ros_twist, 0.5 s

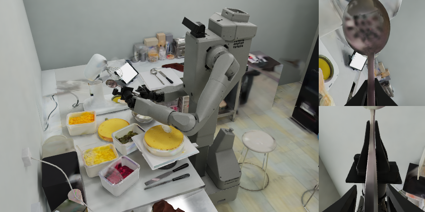R 468 -158 269, 86 20 47, 46 6 -88, 38. L 547 -206 306, 9 -100 3, -41 -1 91, 9. Camera 900 1491 1321, -29 -77 -56, -94 35 0

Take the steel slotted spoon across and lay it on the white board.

right_twist: {linear: {x: 0.024, y: 0.005, z: 0.013}, angular: {x: 0.02, y: 0.00, z: 0.02}}
right_gripper: {position: 0.034}
left_twist: {linear: {x: 0.000, y: 0.000, z: 0.000}, angular: {x: 0.00, y: 0.00, z: 0.00}}
left_gripper: {position: 0.000}
